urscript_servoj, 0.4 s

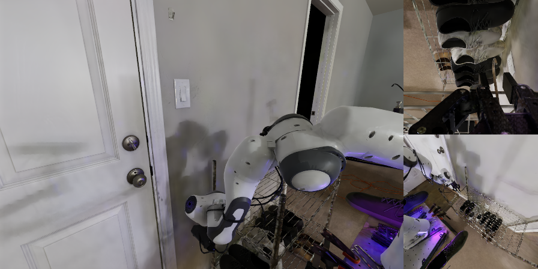R joints 47 74 -22 -85 -14 135 136, 553 151 -167, 3 -63 -78, 100 5 -1, 24. Camera 70 629 533, 79 -55 -27, -58 -82 -3
servoj([0.8182, 1.2963, -0.3857, -1.4816, -0.2436, 2.3560, 2.3707])
rq_move(186)

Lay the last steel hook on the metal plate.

servoj([0.8065, 1.3623, -0.3933, -1.4080, -0.2448, 2.3334, 2.3847])
rq_move(184)
